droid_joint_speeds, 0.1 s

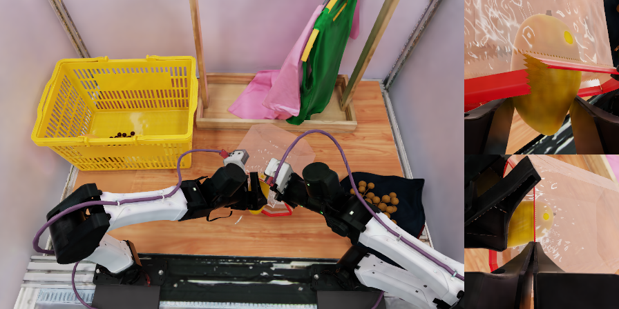R joints 45 48 34 -15 -6 -24, 204 -92 176, 53 70 -48, 85 -44 30, 1. L joints -61 85 46 -1 -7 -50, 193 -45 111, 48 -61 -63, -28 -79 54, 60. Camera -167 0 971, 51 3 -86, 3 -100 -1

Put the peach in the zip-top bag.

[0.11, -0.02, -0.09, 0.09, 0.09, 0.04, 1.00, -0.03, 0.05, -0.13, 0.27, -0.08, 0.05, 0.45]
